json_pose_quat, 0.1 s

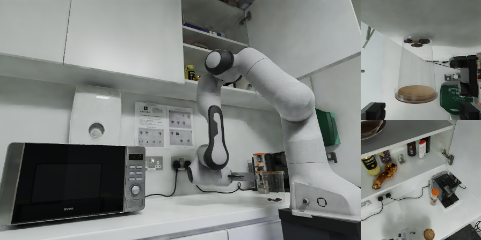R 321 -47 113, -15 -98 -8, 99 -15 -1, 77. Camera -426 622 145, 88 -40 26, -40 -91 -4
{"arm": {"position": [0.321, -0.047, 0.113], "rotation": [0.440, 0.556, 0.479, -0.517], "gripper": 0.077}}

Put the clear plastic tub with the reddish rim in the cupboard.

{"arm": {"position": [0.315, -0.044, 0.110], "rotation": [0.438, 0.557, 0.480, -0.517], "gripper": 0.078}}
